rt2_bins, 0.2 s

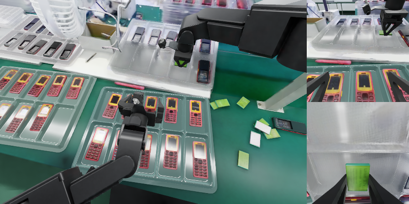R 683 -103 87, 13 -5 -99, 96 -26 14, 34. L 473 55 110, 95 -15 -26, -16 -99 -1, 99. Base. Camera 217 26 529, 50 0 -86, 0 -100 0

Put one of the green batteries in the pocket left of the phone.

0 130 128 123 128 127 128 255 128 128 128 128 128 128 3 128 128 128
